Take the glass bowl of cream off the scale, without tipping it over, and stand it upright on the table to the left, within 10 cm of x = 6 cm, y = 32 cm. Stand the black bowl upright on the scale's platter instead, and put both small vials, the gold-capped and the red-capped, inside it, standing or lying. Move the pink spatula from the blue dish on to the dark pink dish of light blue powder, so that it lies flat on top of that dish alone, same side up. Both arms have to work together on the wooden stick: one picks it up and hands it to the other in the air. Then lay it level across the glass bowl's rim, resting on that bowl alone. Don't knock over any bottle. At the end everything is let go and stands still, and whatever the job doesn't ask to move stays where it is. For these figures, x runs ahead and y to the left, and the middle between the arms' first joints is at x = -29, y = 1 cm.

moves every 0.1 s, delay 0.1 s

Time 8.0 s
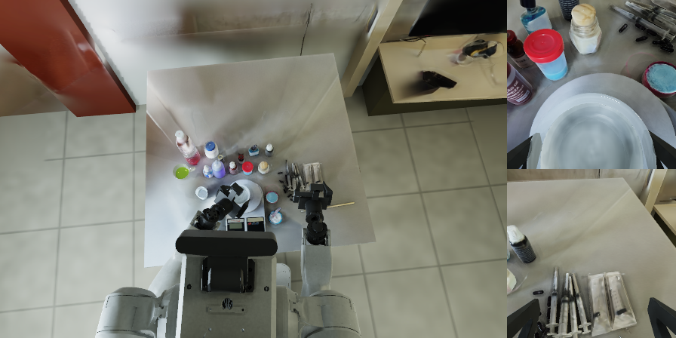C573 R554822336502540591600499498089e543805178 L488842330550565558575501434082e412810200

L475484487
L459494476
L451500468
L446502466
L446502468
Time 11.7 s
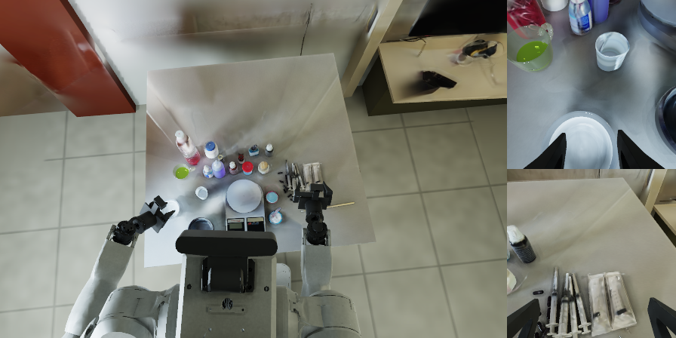C573 R554822336502540591600499498089e543805178 L424837314553568551569501427041e372783182

L525493484495514506500
L518495489497511505500
L516496491498510505500e487496514
L514502493498508504500
L513507495498506503500
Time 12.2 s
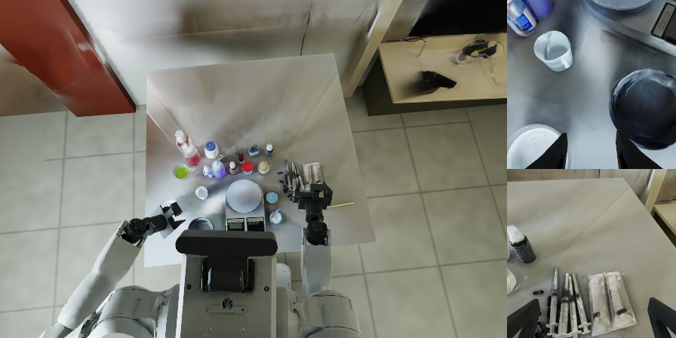C573 R554822336502540591600499498089e543805178 L434836306554577534552501415040e362779188

L510509500499503502500
L508510503
L506509504
L503509503
L501507502
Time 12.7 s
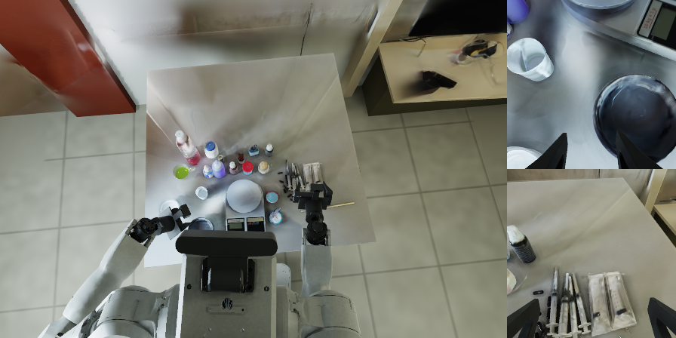C573 R554822336502540591600499498089e543805178 L440839305554578530548501412040e362780192

L501505502
L501502502
hold
hold
hold
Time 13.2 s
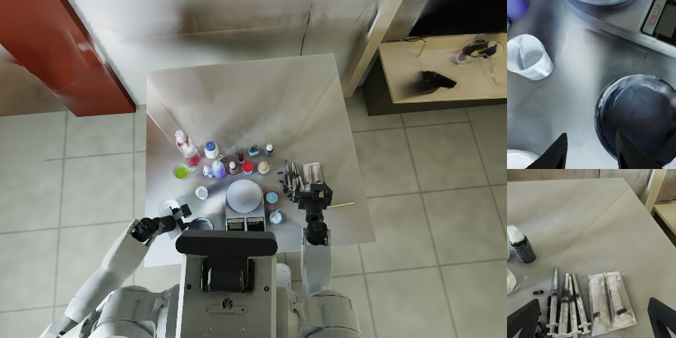C573 R554822336502540591600499498089e543805178 L440841305554579530548501412040e363782192

hold
L504509501
L508517501
L510522501
L509520503
L506515505
L504511505
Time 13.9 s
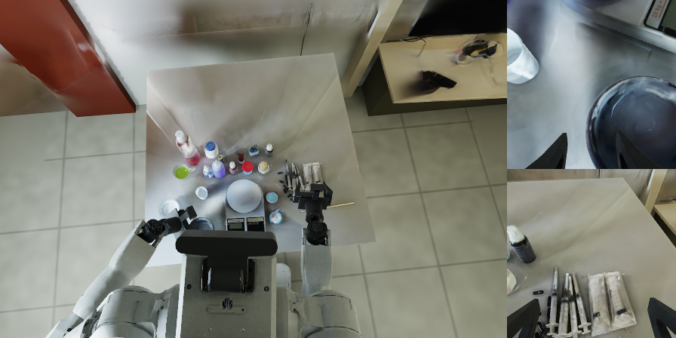C573 R554822336502540591600499498089e543805178 L444849305554579530548500412040e367785193

L502507504
L502505502
L501503501500501500460
L500502500500501500460
L499500501500500500475
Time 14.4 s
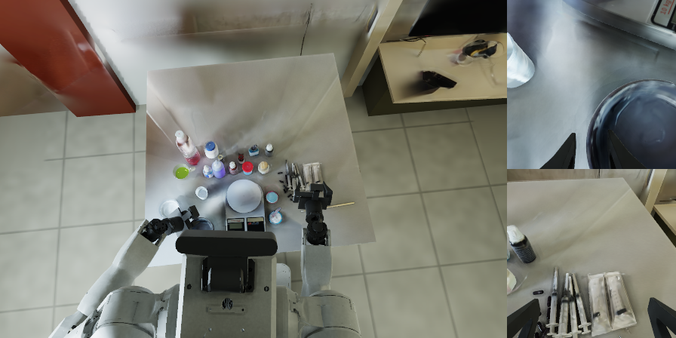C573 R554822336502540591600499498089e543805178 L445852306554578530548501412017e368787194

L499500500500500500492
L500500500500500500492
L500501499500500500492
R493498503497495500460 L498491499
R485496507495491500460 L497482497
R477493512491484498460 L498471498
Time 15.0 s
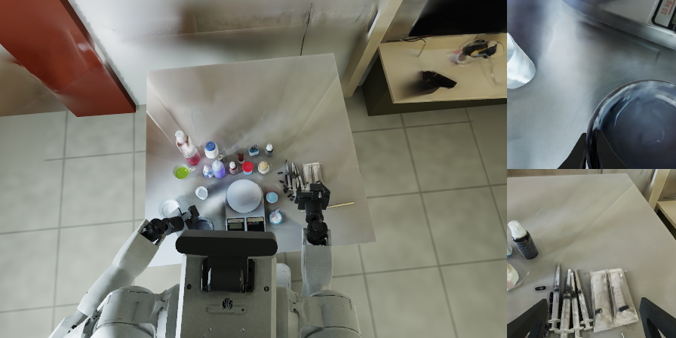C573 R553823336499544590600499501065e546806180 L445851307554578531548501412009e368787195

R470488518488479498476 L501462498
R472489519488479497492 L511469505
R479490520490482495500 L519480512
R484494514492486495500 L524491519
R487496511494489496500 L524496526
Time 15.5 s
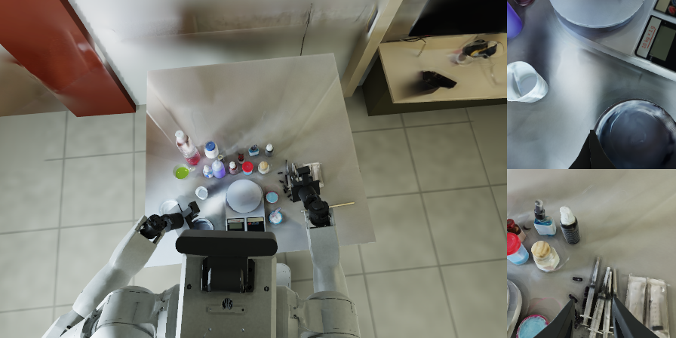C573 R539821343475562575595500532031e564809195 L448839308554579530548501412000e366786197

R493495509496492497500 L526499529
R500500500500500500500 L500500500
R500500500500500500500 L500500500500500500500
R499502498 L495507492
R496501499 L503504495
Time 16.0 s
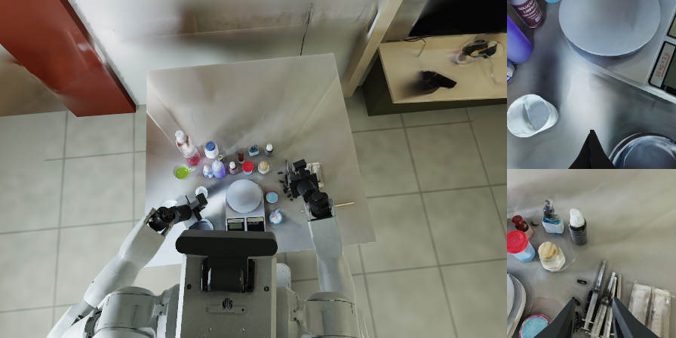C573 R537820345471565570592499539031e571809203 L454839314554579531548501412000e370792203

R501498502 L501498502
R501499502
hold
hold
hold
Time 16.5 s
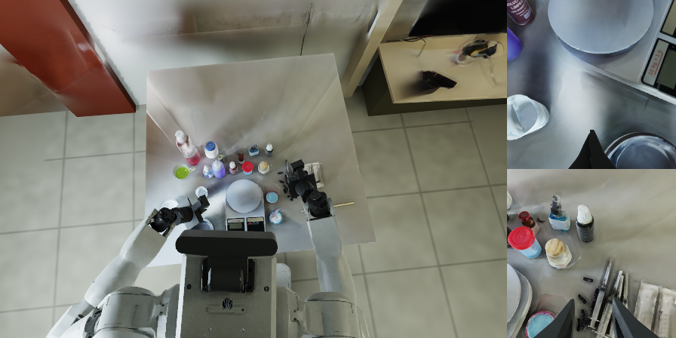C573 R536820344470566569591500541031e572809203 L455839313554579530547501412000e370791203

hold
L492500495500500500540
L484501491500500500540
L478503486500500500532
L478507480499501500512
L482505482
L484504485
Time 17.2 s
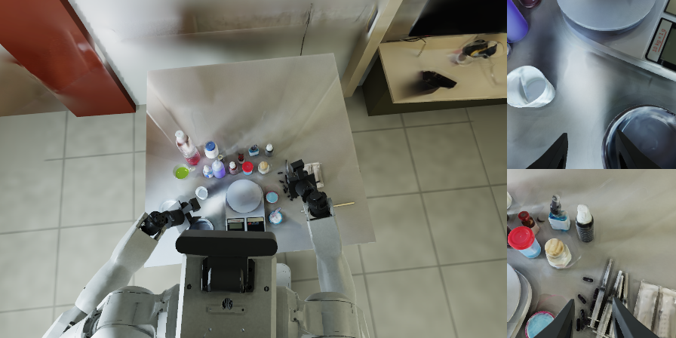C573 R536820344470566569591500540031e572809203 L446840310554579530548501412039e366787198

L488503488
L490502491
L493502493
L495501494
L496500495
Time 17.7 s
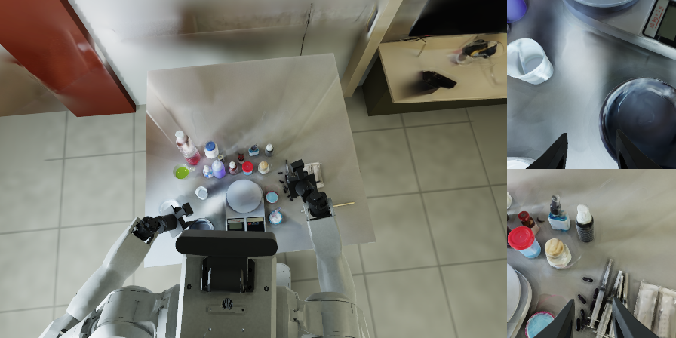C573 R536820344470566569591500540031e572809203 L441841306554579530548501412039e363782194

L497500496
L499500497
hold
hold
hold
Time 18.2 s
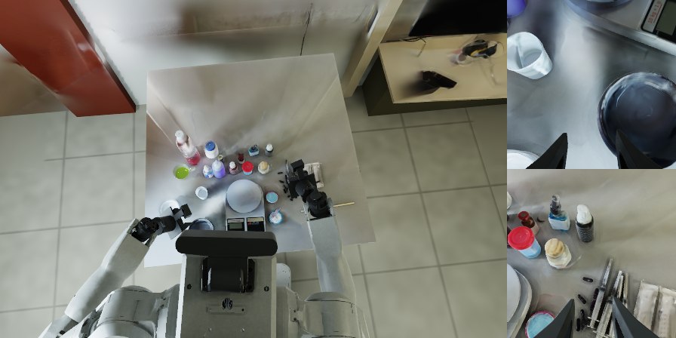C573 R536820344470566569591500540031e572809203 L440842305554579530548500412039e363782193

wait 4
L505509501
L510518502
L512522502
L511522504
L507517505
L505513505
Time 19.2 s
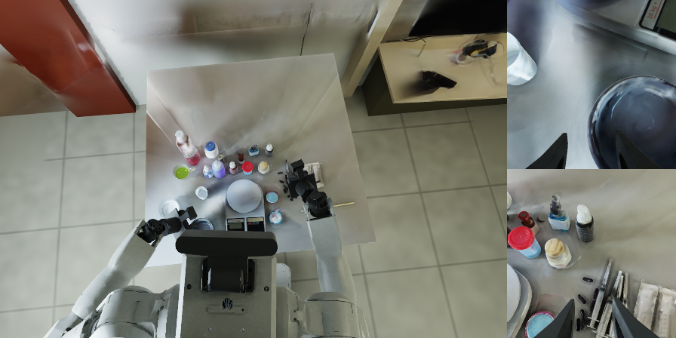C573 R536820344470566569591500540031e572809203 L444849305555579529547500412039e366785194

L503509504
L502507503
L502504501501499500461
L501502501501499500461
L501502500500500500475
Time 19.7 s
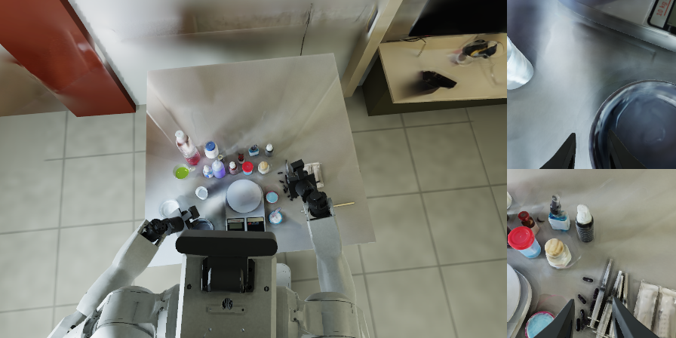C573 R536820344470566569591500540031e572809203 L445851306554578531548501412008e368787195

L500501500500500500493
L499501500500500500494
L500502500499500500494
hold
hold
hold
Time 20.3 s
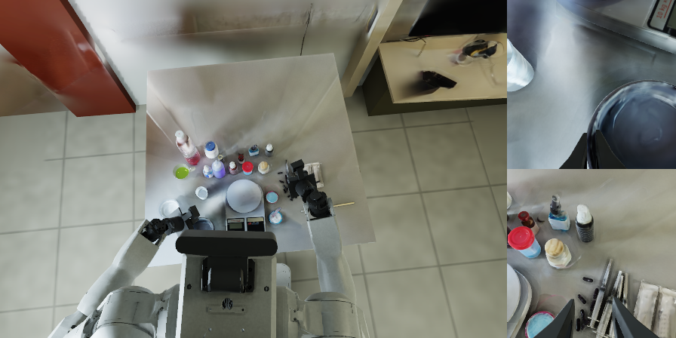C573 R536820344470566569591500540031e572809204 L446851306555578530547501412007e368787195

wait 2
R498500501499498499500 L499491498
R496500502498497499500 L498480497
R496498504498496498500 L499467498
R496498503497496498500e561479526 L501458500
R498498504497494497500e567474532 L512468509
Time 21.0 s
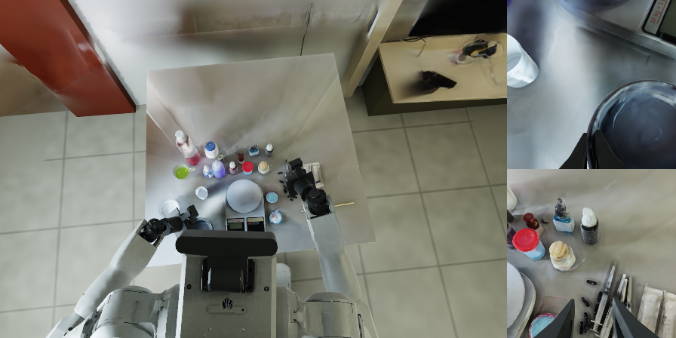C573 R534820345467567567590501543031e580807207 L445846305554579530548500413007e367786195

R498498505496493496500e563471537 L521482517
R496498507496493495500e559470541 L528489527
R495497508496492495500e553469544 L530492530
R496495509497492495500e546469544 L531493533
R498494510497493495500e539469542 L531492534
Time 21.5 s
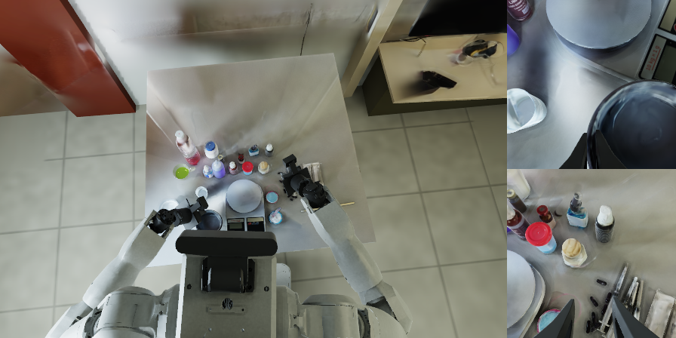C573 R529820346463572558585502552031e602797221 L455840313554579529548500412007e371792204

R499493510498494496500 L533492535
R498493510499494497500 L534492536
R494495508498494497500e520477533 L535492536
R491499503496494497500e520474534 L535491535
R496495508498494497500e519474534 L531491532
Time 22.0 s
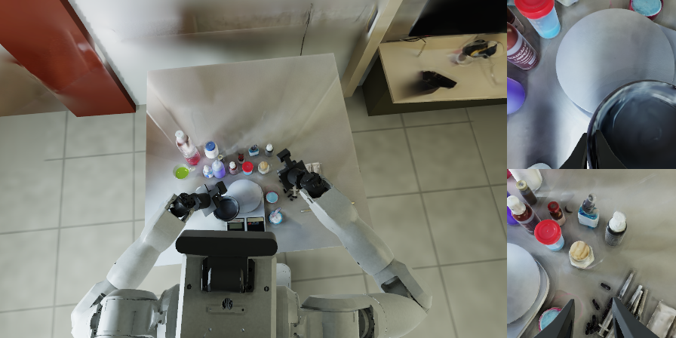C573 R525820348460577549579502561031e614786236 L472840327554579529548500412007e382802220

R500491514500495496500 L529492529
R499491512500495497500 L524494525
R494494507498495498500e510479527 L521494521
R492498503497495498500e510478527 L517498517
R494496505498495498500e508478526 L513502514e519507509
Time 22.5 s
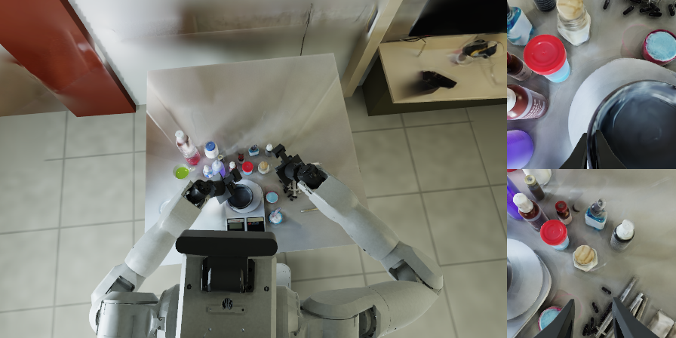C573 R522819350459581542573501568031e620778249 L484839338554579530548501412007e393808232

R500492511500497497500 L508507507e516506501
R500490512501498498500 L507508501
R497495505500498499500e505485516 L503506498
R496500499499497499500e506483515 L500504499
R500498502 L499501500500500500534
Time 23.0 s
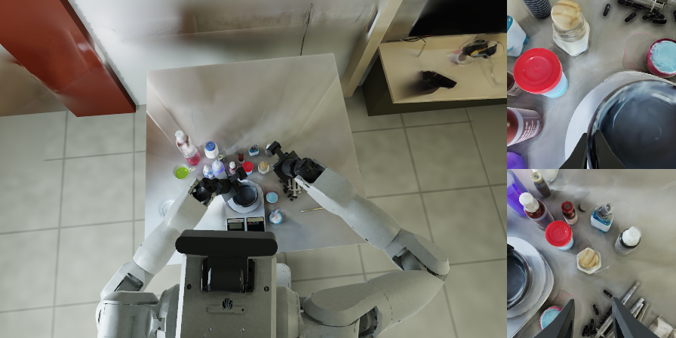C573 R520818351460583538569501572031e622771257 L488842340555578530547501412007e398810234

R504493508 L498501500500500500534
R502496505e504490507 L498500500500500500527e504502497
Re504491505 L499498500500500500507e505502497
L500498500
R501496504 L501497500
